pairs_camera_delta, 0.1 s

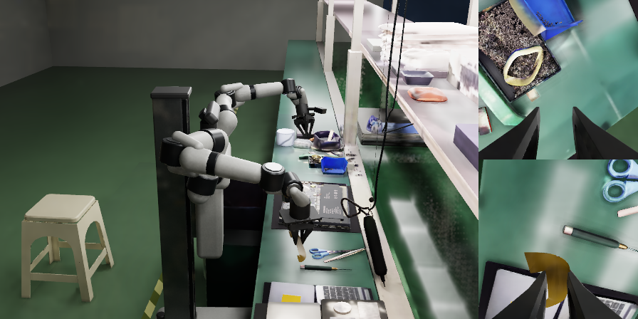R 169 230 1480, 3 88 47, 98 -12 17, 18. L 301 -112 2316, 18 98 -2, -60 9 -79, 28. Base. Camera 832, 0 -94 -34

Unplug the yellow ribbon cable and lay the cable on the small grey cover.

R: position x=-5 y=+13 z=-22 rotation rx=-5.1 ry=-0.6 rz=-1.5 grip=-5 | L: position x=+7 y=-15 z=+24 rotation rx=+3.6 ry=-3.6 rz=+0.2 grip=+1 | base forward=+0 left=+0 turn_left=+0.0
